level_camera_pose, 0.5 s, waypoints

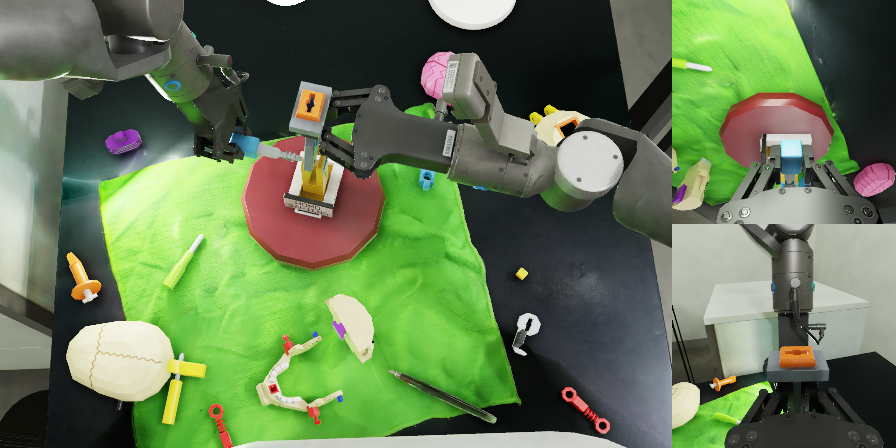R -22 684 326, -97 -1 23, 23 -1 97, 16. L -108 790 348, 25 97 -6, 24 0 97, 19. Camera 891, 0 95 31, 100 0 0
R494671331403499523523499597016 L473698337525597494524500597019

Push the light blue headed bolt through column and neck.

R495672332403500524524500597000 L473698337524597495524499597000
